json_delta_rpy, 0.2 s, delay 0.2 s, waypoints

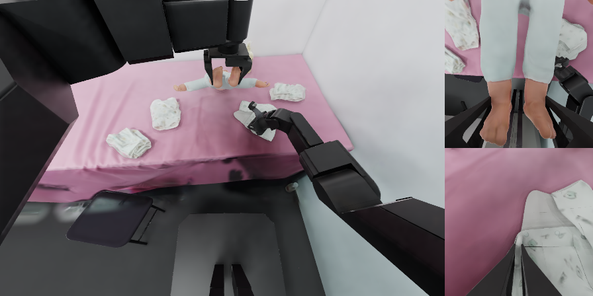R 655 -115 29, 39 49 -78, 77 -64 -2, 9. L 624 12 301, -1 5 -100, 10 -99 -5, 81. Base. Camera 220 24 581, 49 0 -87, -1 -100 0

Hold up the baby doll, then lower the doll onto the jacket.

{"right": {"position": {"x": 16.8, "y": 89.1, "z": -1.7}, "rotation": {"roll": 0.0, "pitch": -0.4, "yaw": -1.3}, "grip": 0.00}, "left": {"position": {"x": -0.1, "y": -0.1, "z": 0.0}, "rotation": {"roll": -0.1, "pitch": 0.6, "yaw": -0.7}, "grip": 0.41}}
